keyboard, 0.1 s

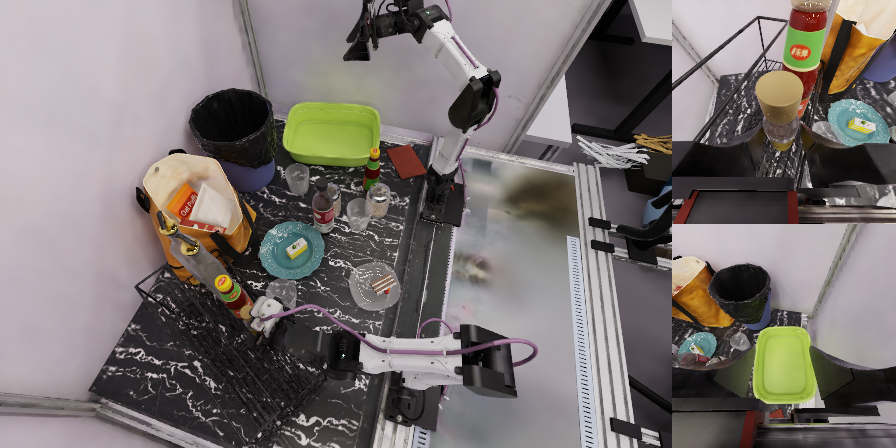R 36 568 951, -96 26 10, 11 1 99, 86. L -186 767 200, -87 21 45, 46 -1 89, 58. Camera 972, 0 86 52, 100 0 0

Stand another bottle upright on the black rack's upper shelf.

L> d5 s3
